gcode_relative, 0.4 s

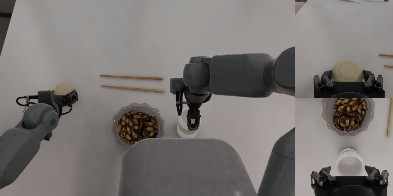R 446 -138 144, -1 0 -100, 100 -1 -1, 88. L 588 305 55, 70 -4 -71, 0 -100 5, 76. Camera -45 6 1373, 42 0 -91, -1 -100 0

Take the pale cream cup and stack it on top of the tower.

T1 G91 G1 X14.3 Y15.8 Z47.0 A9.9 B-0.5 C0.1 S89.4
T2 G91 G1 X1.4 Y-28.4 Z41.2 A-22.8 B0.1 C-0.3 S34.8
